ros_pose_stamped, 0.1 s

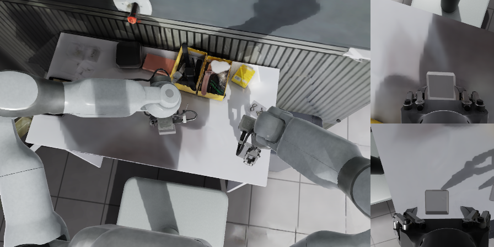R 384 -248 52, 1 0 -100, 97 -24 1, 89. L 429 50 35, 1 0 -100, -30 95 0, 56. Camera 143 -63 1113, 27 4 -96, 16 -99 0
right_pose: {position: {x: 0.3843, y: -0.2480, z: 0.0524}, orientation: {x: 0.787, y: 0.616, z: 0.003, w: 0.003}}
right_gripper: {position: 0.0892}
left_pose: {position: {x: 0.4288, y: 0.0496, z: 0.0354}, orientation: {x: -0.150, y: 0.989, z: 0.002, w: 0.004}}
left_gripper: {position: 0.0562}

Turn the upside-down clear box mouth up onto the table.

right_pose: {position: {x: 0.3843, y: -0.2479, z: 0.0525}, orientation: {x: 0.788, y: 0.616, z: 0.003, w: 0.002}}
right_gripper: {position: 0.0894}
left_pose: {position: {x: 0.4278, y: 0.0494, z: 0.0316}, orientation: {x: -0.151, y: 0.989, z: 0.000, w: 0.002}}
left_gripper: {position: 0.0519}
